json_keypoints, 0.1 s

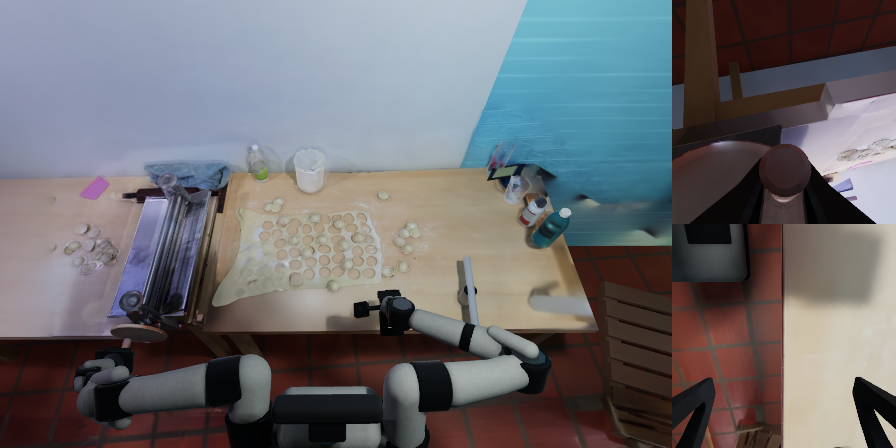R 313 -173 134, 4 0 -100, 100 2 4, 89. L 231 652 67, 57 20 -80, -2 97 24, 23. Camera -83 -17 1270, 55 0 -84, 0 -100 0
{"right": {"points": [307.8, -173.1, 253.9, 258.4, -173.9, 131.7, 367.5, -172.1, 136.4]}, "left": {"points": [162.4, 627.5, 162.6, 230.5, 672.9, 72.3, 231.4, 631.3, 62.2]}}

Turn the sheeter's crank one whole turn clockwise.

{"right": {"points": [310.0, -174.0, 255.1, 260.7, -174.7, 132.9, 369.6, -173.0, 137.6]}, "left": {"points": [162.4, 627.4, 162.7, 230.8, 661.8, 69.7, 231.1, 642.4, 64.9]}}
